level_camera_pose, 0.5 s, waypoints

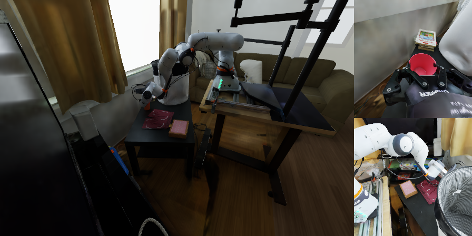R -325 649 1301, -26 54 80, 95 -1 31, 76. Camera 744, 0 55 83, 100 0 0
R419662575474554580595499531076

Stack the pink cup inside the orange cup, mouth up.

R418662575473554580595500533035
